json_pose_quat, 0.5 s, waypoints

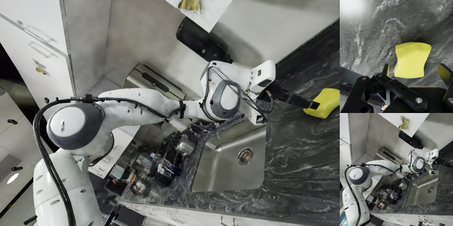R 615 -235 70, 17 -24 -95, 83 56 1, 88. Camera 125 -447 484, 60 79 -13, 36 -41 -84
{"arm": {"position": [0.615, -0.235, 0.070], "rotation": [0.135, 0.466, 0.872, -0.068], "gripper": 0.088}}

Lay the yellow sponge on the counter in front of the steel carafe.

{"arm": {"position": [0.634, -0.253, 0.028], "rotation": [0.139, 0.468, 0.870, -0.075]}}
